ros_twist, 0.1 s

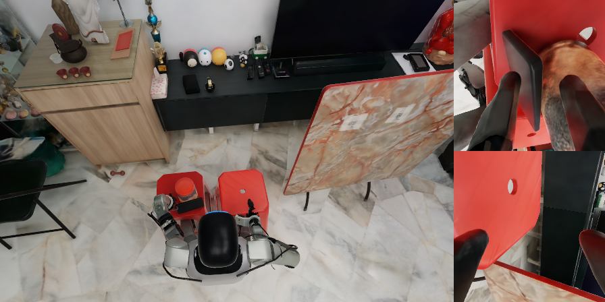R 262 -159 122, 86 5 -51, 51 2 86, 72. L 308 228 93, 24 -19 -95, 96 20 20, 31. Camera -129 -22 1289, 54 -3 -84, -5 -100 0

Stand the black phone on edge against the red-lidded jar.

right_twist: {linear: {x: 0.000, y: 0.000, z: 0.000}, angular: {x: 0.00, y: 0.00, z: 0.00}}
right_gripper: {position: 0.073}
left_twist: {linear: {x: -0.050, y: -0.007, z: 0.032}, angular: {x: 0.12, y: -0.31, z: -0.10}}
left_gripper: {position: 0.045}
